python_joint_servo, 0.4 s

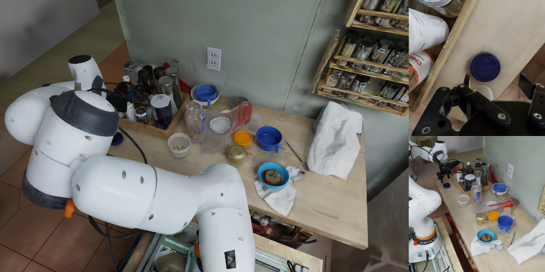R joints -66 -52 120 -103 52 122 -89, 295 568 72, 0 -1 -100, -86 -50 1, 79. Camera -202 -32 854, 60 22 -77, 35 -94 0
arm.servo_j([-1.155, -0.903, 2.087, -1.798, 0.912, 2.126, -1.547])
arm.gripper.move(0.079)

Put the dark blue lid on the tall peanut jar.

arm.servo_j([-1.217, -0.975, 2.156, -1.757, 0.965, 2.177, -1.573])
arm.gripper.move(0.080)
